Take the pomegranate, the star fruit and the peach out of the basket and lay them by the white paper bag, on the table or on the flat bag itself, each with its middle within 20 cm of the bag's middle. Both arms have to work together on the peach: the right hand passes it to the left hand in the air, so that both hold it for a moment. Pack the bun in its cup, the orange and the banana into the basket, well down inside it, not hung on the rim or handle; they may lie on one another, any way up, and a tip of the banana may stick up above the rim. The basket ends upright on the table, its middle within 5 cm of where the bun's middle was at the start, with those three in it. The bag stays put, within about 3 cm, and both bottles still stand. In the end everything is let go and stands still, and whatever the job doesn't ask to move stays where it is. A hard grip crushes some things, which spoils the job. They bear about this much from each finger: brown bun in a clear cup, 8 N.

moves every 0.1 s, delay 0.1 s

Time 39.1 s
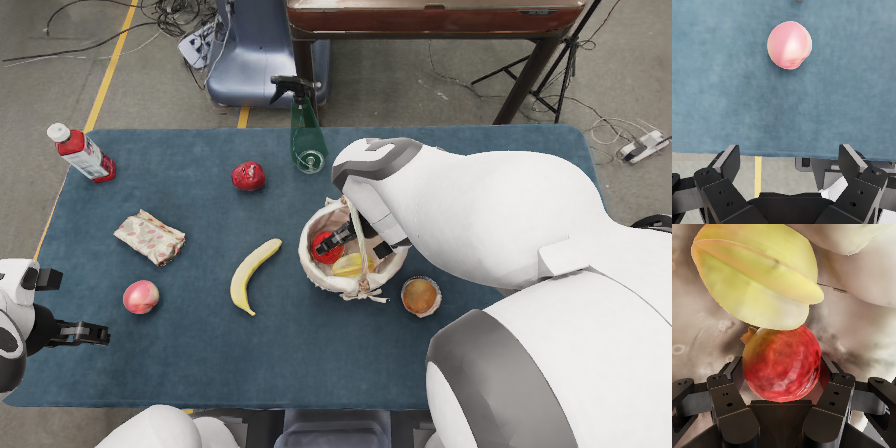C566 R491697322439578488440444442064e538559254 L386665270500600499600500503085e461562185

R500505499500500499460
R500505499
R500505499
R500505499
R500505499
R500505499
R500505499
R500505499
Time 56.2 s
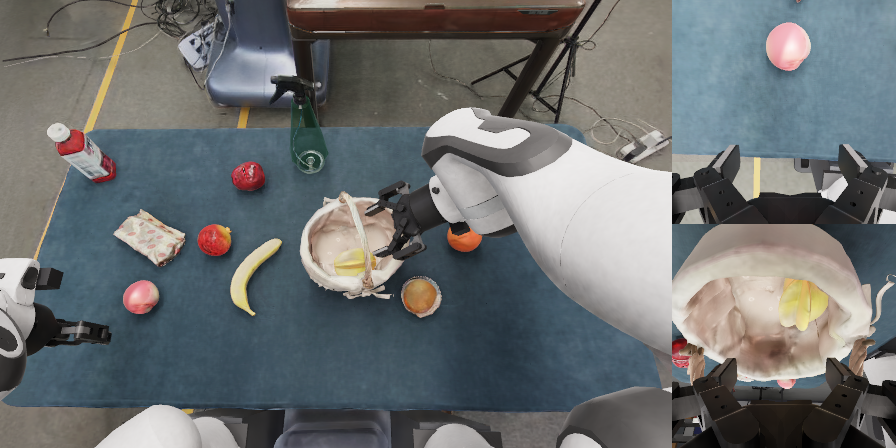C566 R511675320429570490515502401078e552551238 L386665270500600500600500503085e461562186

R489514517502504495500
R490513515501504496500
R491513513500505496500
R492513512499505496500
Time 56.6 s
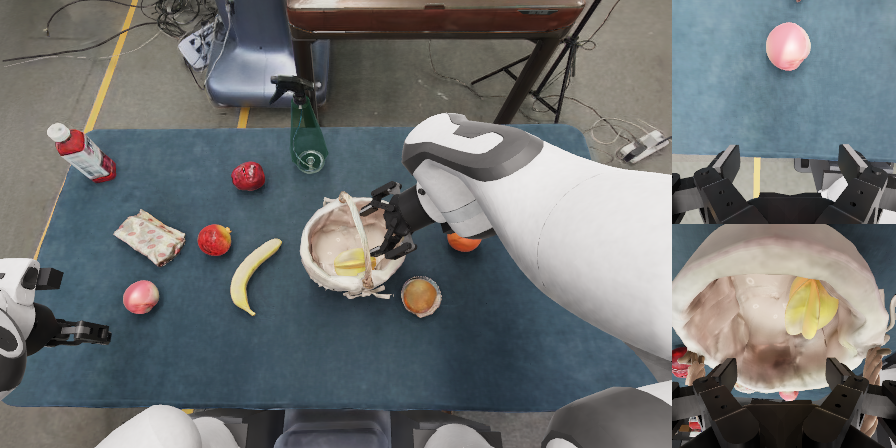C566 R509678321432573492515502401078e550551239 L386665270500600500600500503085e461562186

R493512511498505496500
R493511511498505496500
R495509511498504497500
R496507511499503498500
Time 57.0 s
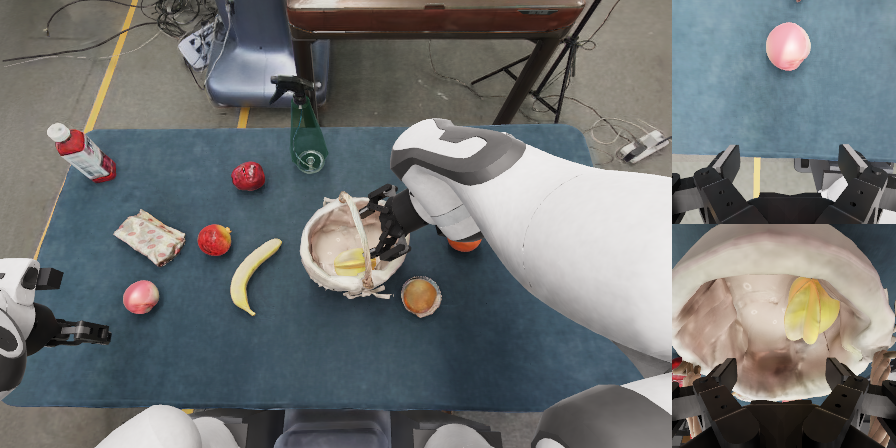C566 R508681321435576492512499401078e549551240 L386665270500600500600500503085e461562186

R498505511
R498504512
R498504512
R498504512
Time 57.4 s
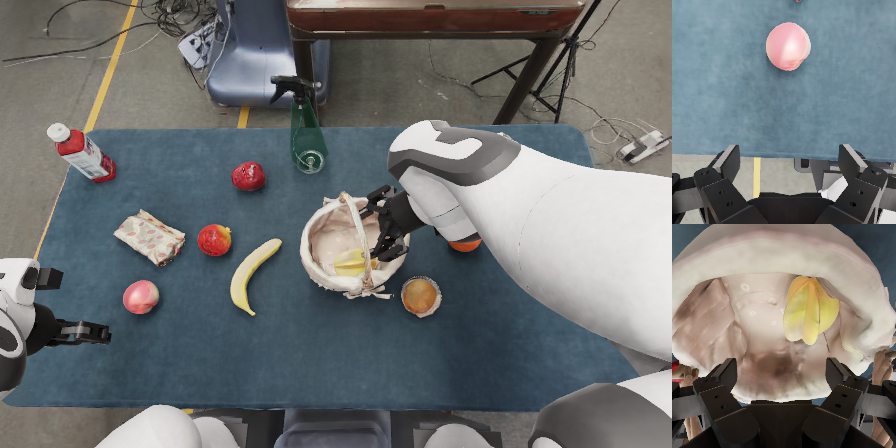C566 R508681321436576492511498401078e549551241 L386665270500600500600500503085e461562186

R498504511
R497502510
R497501508
R498500506
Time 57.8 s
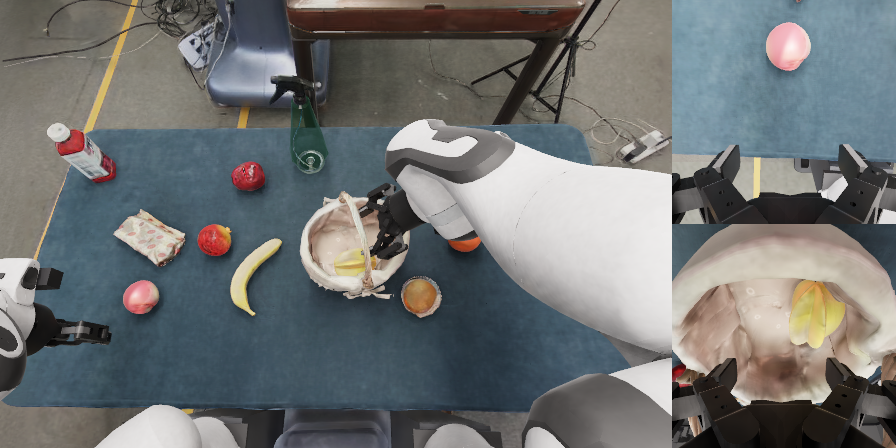C566 R508682323436577492510498401078e549552242 L386665270500600500600500503085e461562186

R499500503
hold
hold
hold
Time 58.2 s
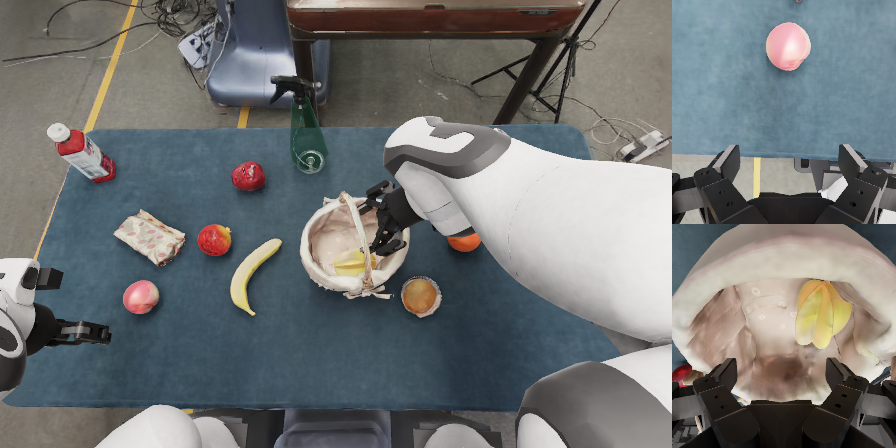C566 R507682324436577493510498400078e548552243 L386665270500600500600500503085e461562186

R500499499
R500499498
R500499498
R500499498
R500499498
R500499498
R500499498
R500499498
R500499498
R501499498
R501499498
R500503497498501498500
R498507495496502496500
R497512493492504493500
R497516492490505490500
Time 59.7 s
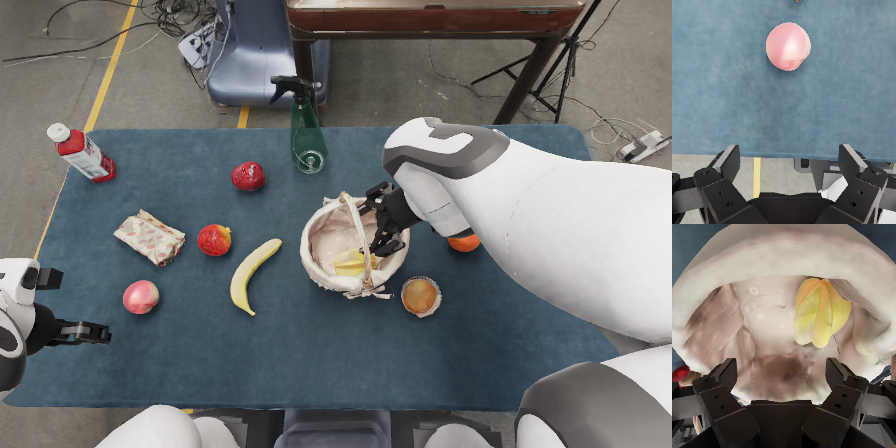C566 R506683324436577492509497400078e548552243 L386665270500600500600500503085e461562186

R498519492487506488500
R499521492486506487500
R500524492483507486500
R500525493482507485500
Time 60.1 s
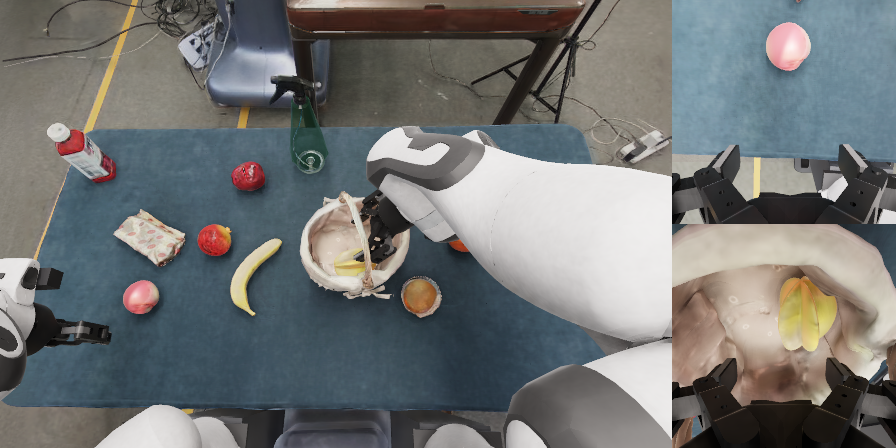C566 R505687319443581485501483402078e546553244 L386665270500600500600500503085e461562186

R500526495480508484500
R499525496480508483500
R499519499484506487500
R500517499485505489500
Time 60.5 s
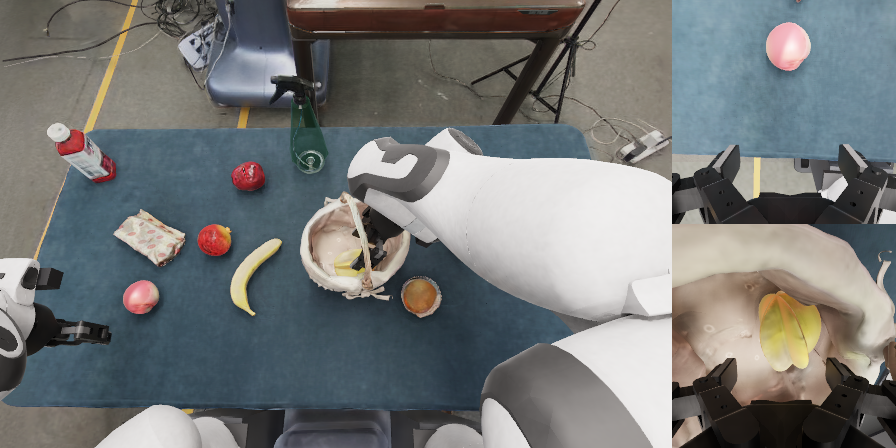C566 R504693316453585476489467406078e544555248 L386665270500600500600500503085e461562186

R501515499485505489500
R503513499487504490500
R503512499487504490500
R503512499487504491500
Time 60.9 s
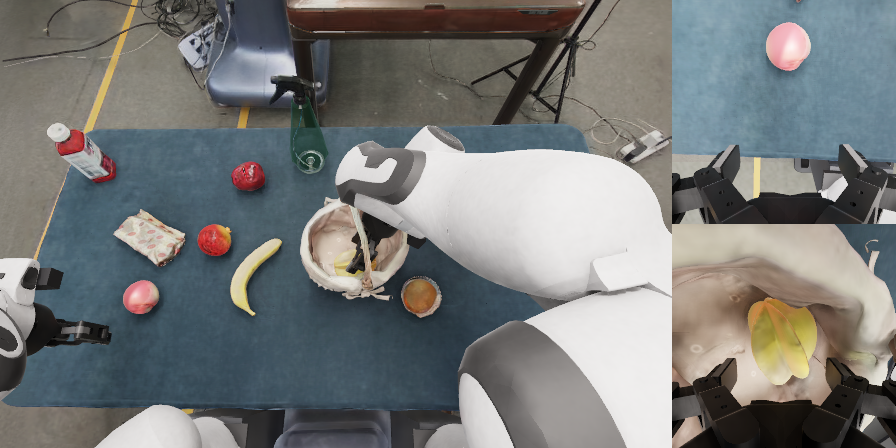C566 R503696314458585469482459411078e542557252 L386665270500600500600500503085e461562186

R504512499487504490500
R505510501490502492500
R505509501490502492500
R505509501490502492500
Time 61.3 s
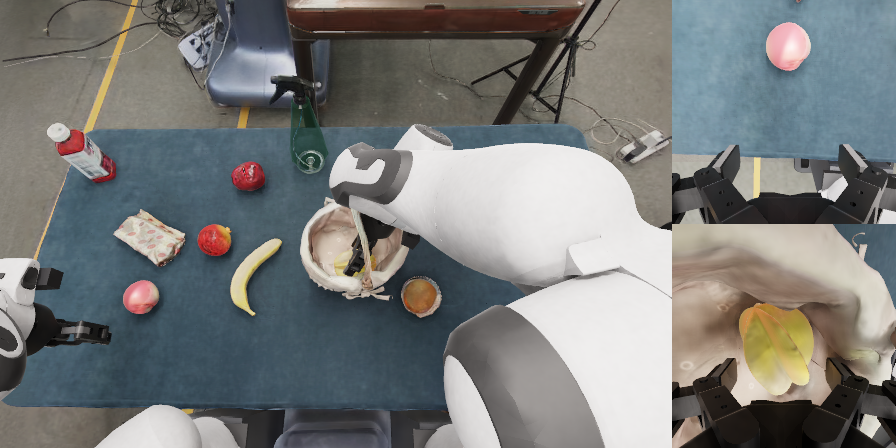C566 R503698313461585464476453415078e541558254 L386665270500600500600500503085e461562186

R505507501492501493500
R506506503494501494500
R506505503495500496500
R506503503496499496500
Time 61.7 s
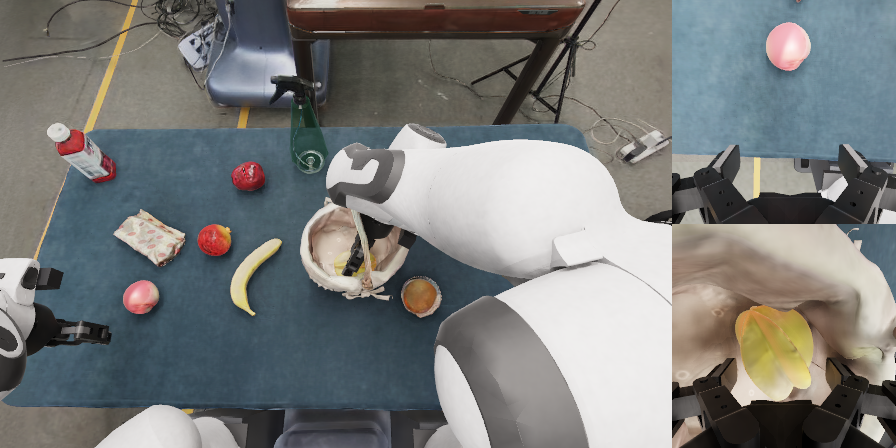C566 R502699312463585462473451417078e540559255 L386665270500600500600500503085e461562186

R506503503496499496460
R506503503496499496460
R505503504497500497460
R503503503498500498460
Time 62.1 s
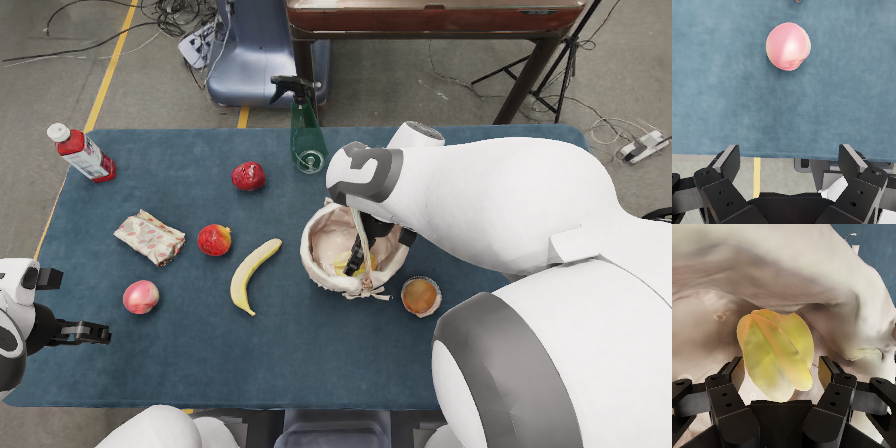C566 R503699313465584460472449418061e540560256 L386665270500600500600500503085e461562186

R502502501499500499460
R501502500499500500460
R502506495499499499460
R502505495499499500462
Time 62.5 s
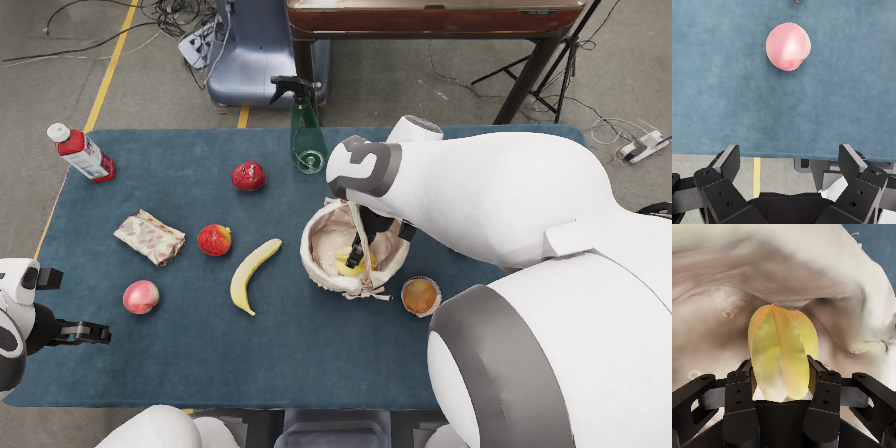C566 R504698315466584459472449419038e539560257 L386665270500600500600500503085e461562186

R502504495500500500463
R502504495500500500463
R501504495
R501503495
R501503495
R501503496
R501503496
R501502496
R501502496
R501502496
R501502496
R501502496
R501502496
R501502496
R501500498503498502490
R501497500506497505490
R502492503511494509490
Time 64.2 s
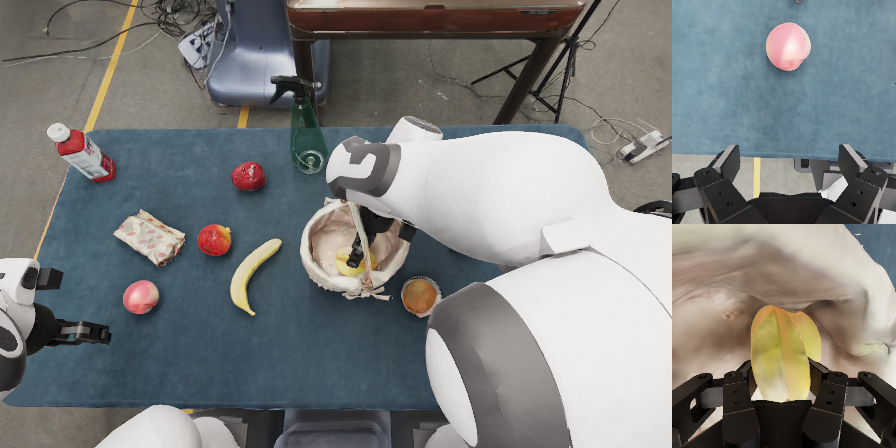C566 R504699314466584458472448419036e539560258 L386665270500600500600500503085e461562186

R502488507516493513490
R502482511521493516490
R502478514524493518490
R502472514525493518490
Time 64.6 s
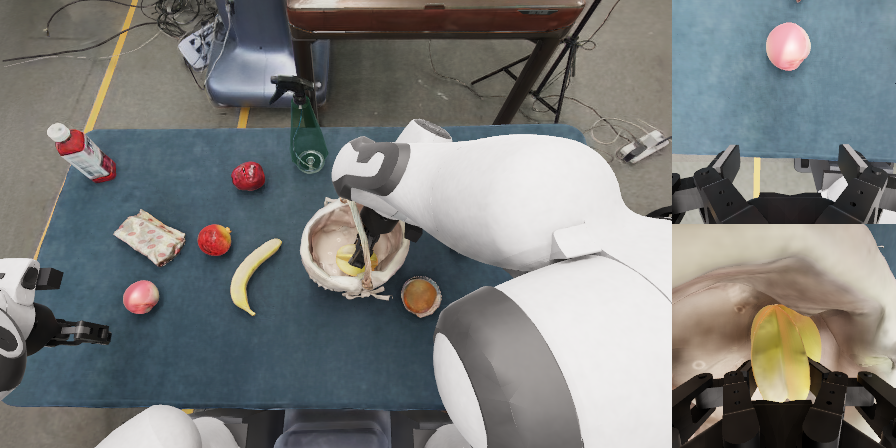C566 R504699316461585464484455412036e541559256 L386665270500600500600500503085e461562186

R502467513525493518490
R503465513525493517490
R504465513525493516490
R505466511523494515490
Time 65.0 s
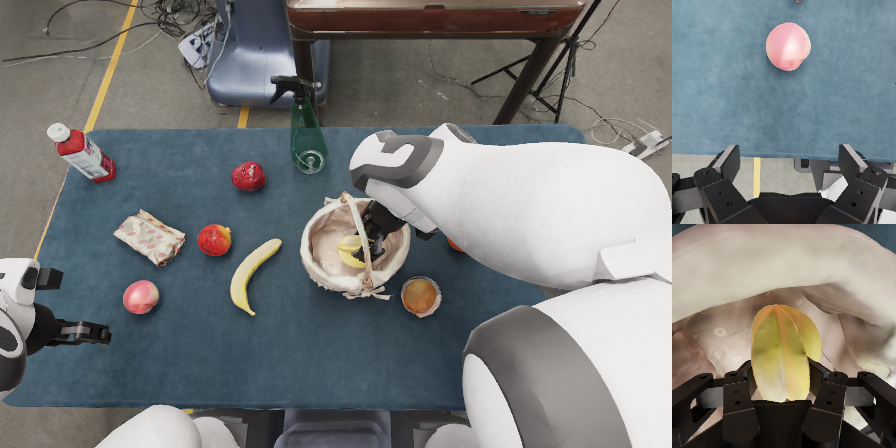C566 R505693320449583477499472404036e544556252 L386665270500600500600500503085e461562186

R505468510522495513490
R506468509520495512490
R507467508519496512490
R510463507517496513490
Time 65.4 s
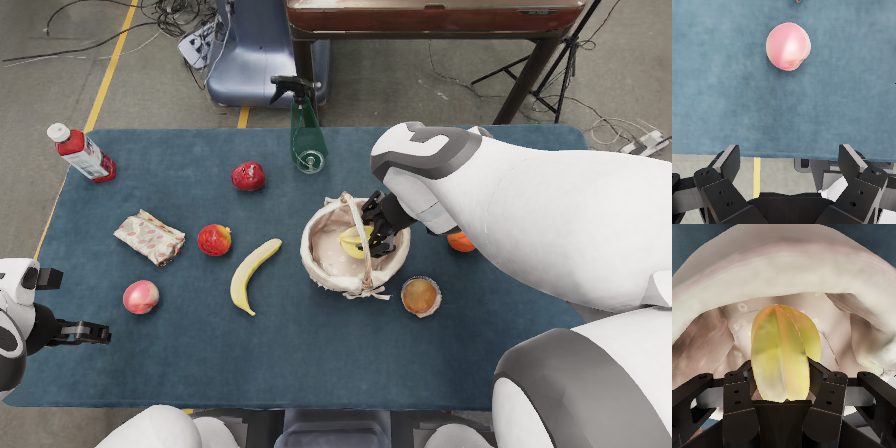C566 R507687323440579488509491401035e547554247 L386665270500600500600500503085e461562186

R512458505514497515490
R518450504510499512490
R523445504508501509490
R528434505507503505490
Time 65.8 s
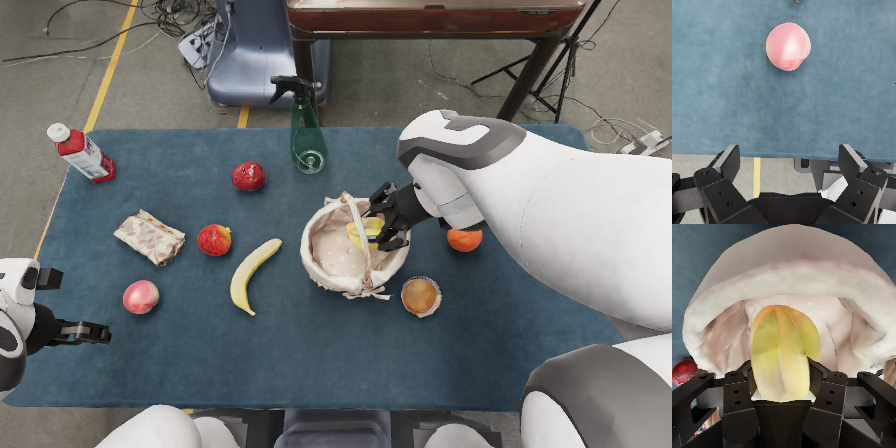C566 R512679326432573492511500401035e550552242 L386665270500600500600500503085e461562186

R532425504506503501490
R523420502505504499490
R513417500505504498490
R492422497504504497490
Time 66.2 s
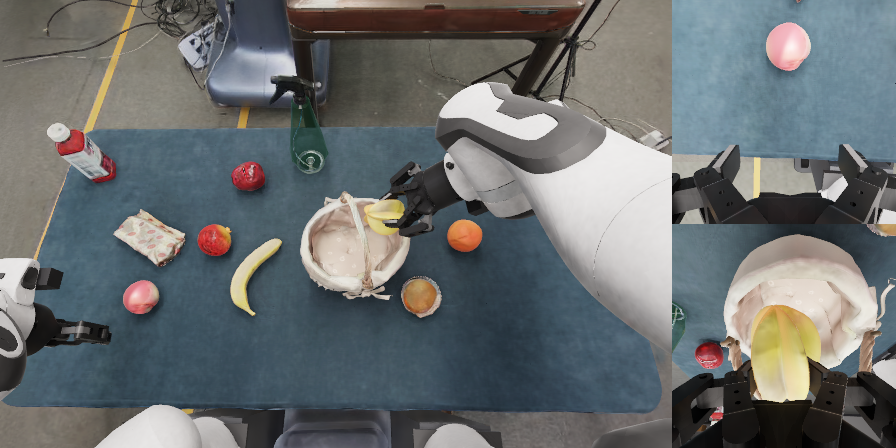C566 R520661328432574496509503400035e553549231 L386665270500600500600500503085e461562186

R476429493504505496490
R464443491504505496490
R458454489504504496490
R469469491504503497490
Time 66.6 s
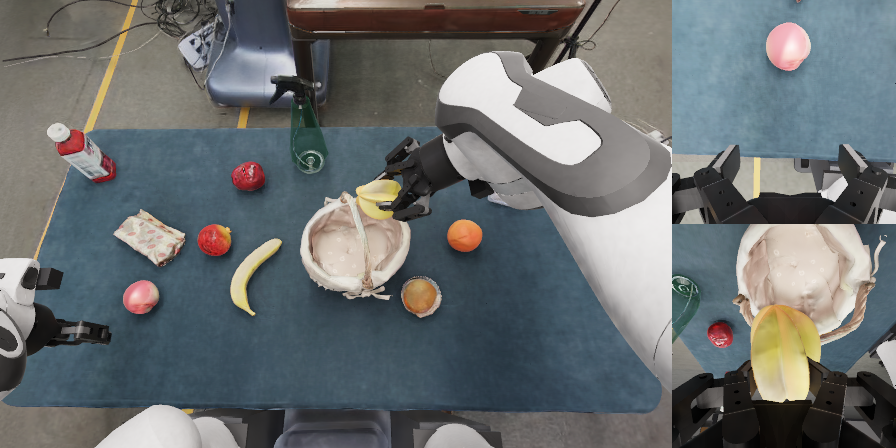C566 R510644326434575499506504400035e554547219 L386665270500600500600500503085e461562186

R470480492504504496490
R469485493504505496490
R475489495504505496490
R470492493505505496490
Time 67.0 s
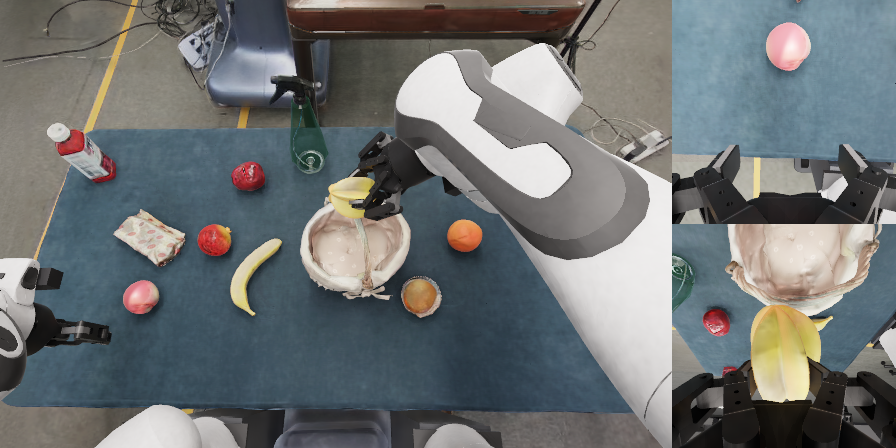C566 R501640325436577499505503400035e553547215 L386665270500600500600500503085e461562186

R466495492505506496490
R473495493505506497490
R469499492505506498490
R467502493506506498490
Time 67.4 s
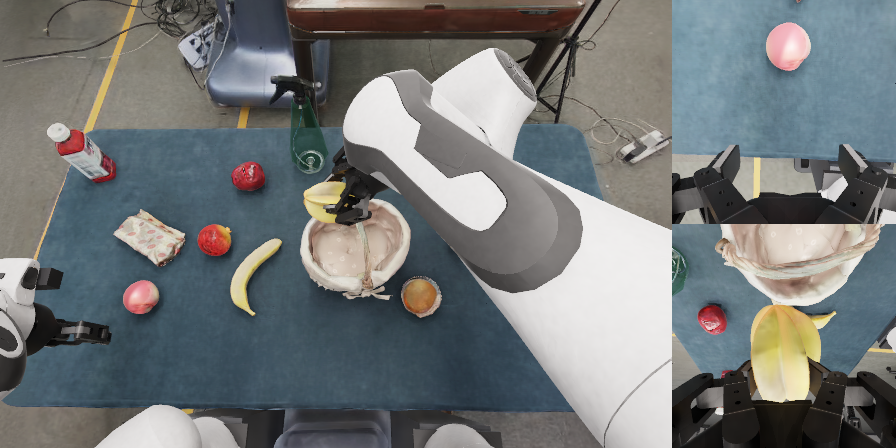C566 R491641323440580501504504400035e551547214 L386665270500600500600500503085e461562186

R474501495505506499490
R470505494505506499490
R468510496505506499490
R474508498504506500490
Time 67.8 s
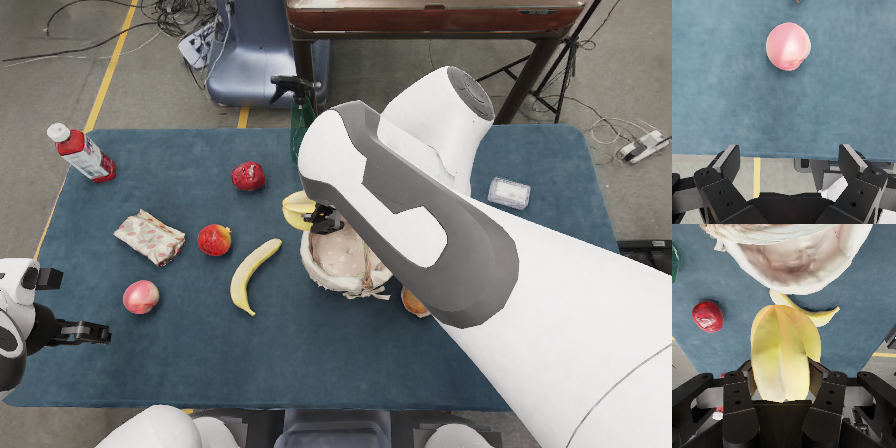C566 R481645321443582505501506400035e549547214 L386665270500600500600500503085e461562186

R471513498504505500490
R468515499504506499490
R474511500504506500490
R470513499504506499490
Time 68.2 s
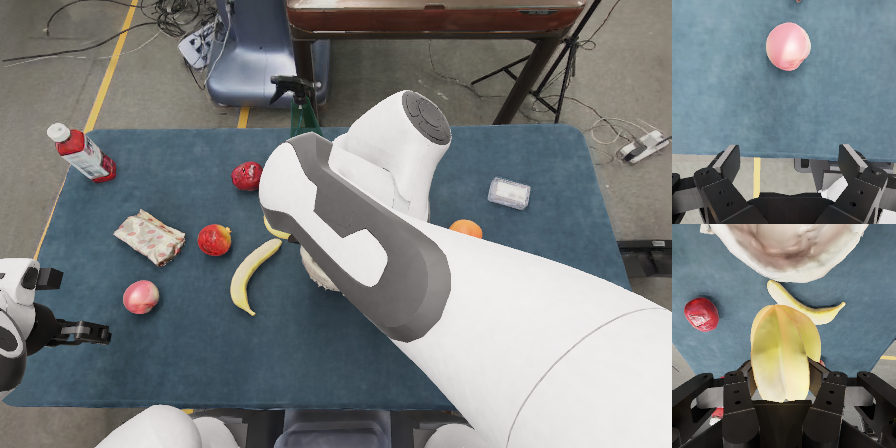C566 R472650319445583506499507400035e547547217 L386665270500600500600500503085e461562186

R468515499504506499490
R474510501504505500490
R470512500503505500490
R466512501504505500490
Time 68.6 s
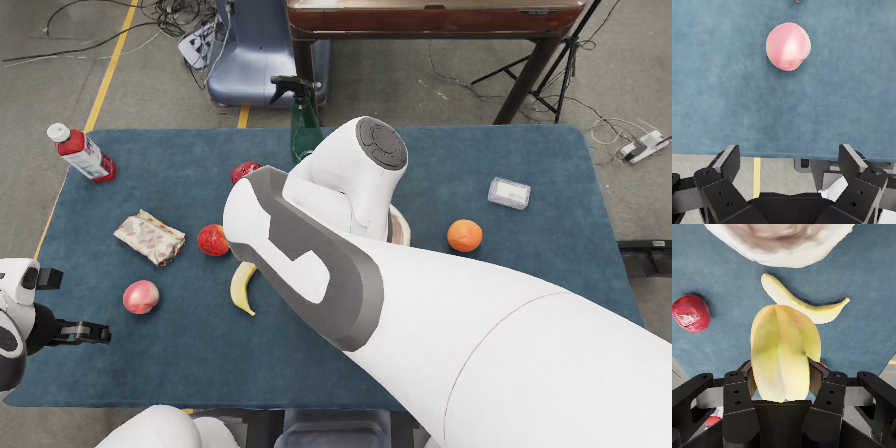C566 R465656317448585508497508400035e544548221 L386665270500600500600500503085e461562186

R471507504504505501490
R466509503504505501490
R463510504503506500490
R469506505503506501490
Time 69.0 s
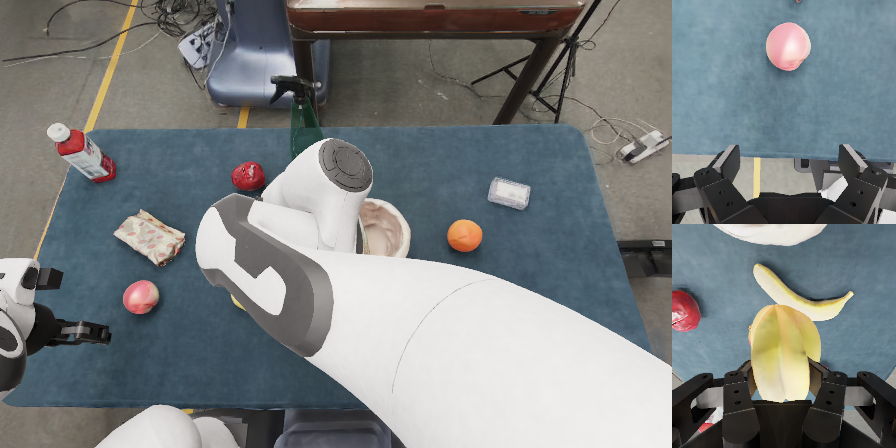C566 R456661315449586510495509401035e541549226 L386665270500600500600500503085e461562186

R465508504503505500490
R463510505504505499490
R469507506504504499490
R465509505504504500490
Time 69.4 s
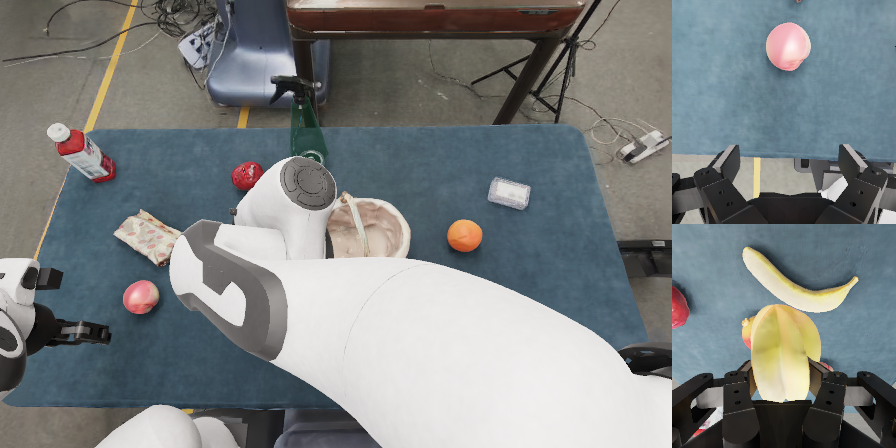C566 R447667313451587512493509401035e536551232 L386665270500600500600500503085e461562186

R462511505504504500490
R468506506504504500490
R464508505504504500490
R461510506504505500490
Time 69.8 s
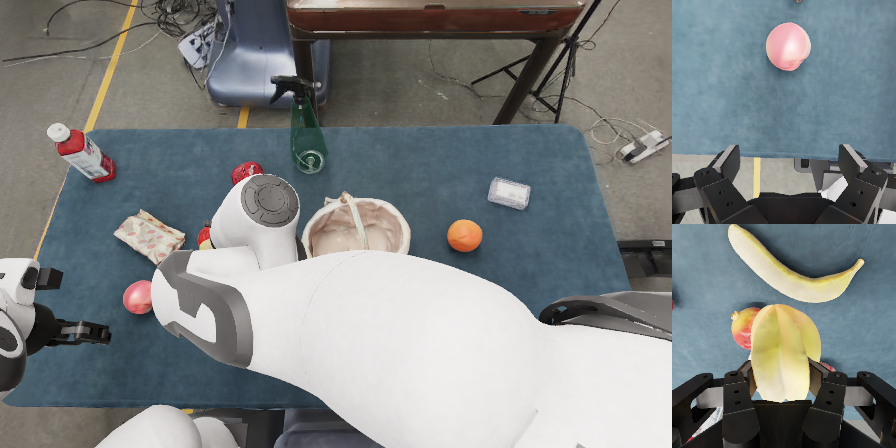C566 R438672312454588513491510401035e531554238 L386665270500600500600500503085e461562186

R468506508504505501490
R465509507503505501490
R463511507503505500490
R469506509504504501490
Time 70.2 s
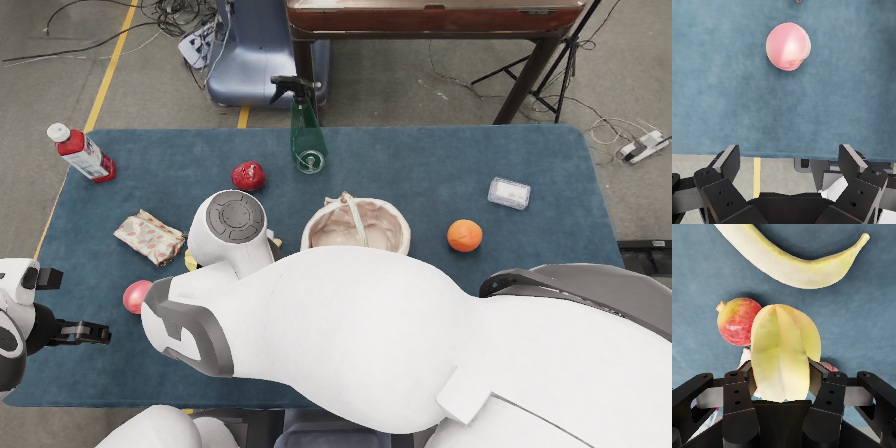C566 R429678310457589515489511401035e525557243 L386665270500600500600500503085e461562186

R464509508504504501490
R461512507504504501490
R467507509504504502490
R465511509504504502490
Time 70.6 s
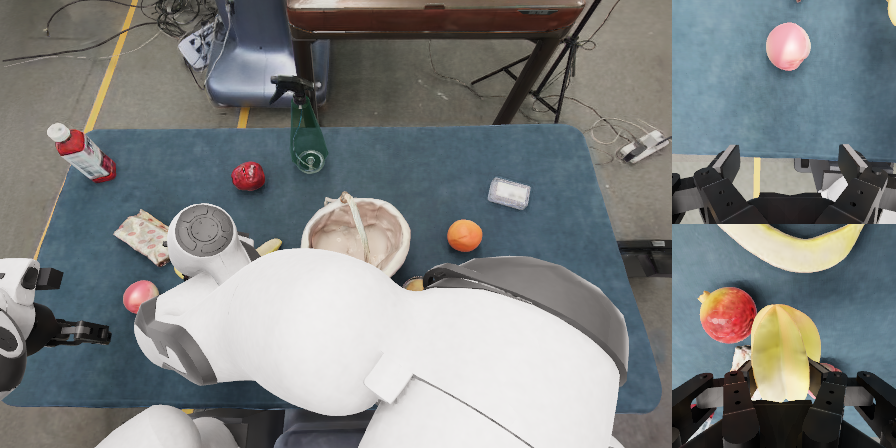C566 R420685309460590516488513402035e516562245 L386665270500600500600500503085e461562186

R464515510504505501490
R470510511504504502490
R470513511504504502490
R472514512504504502490
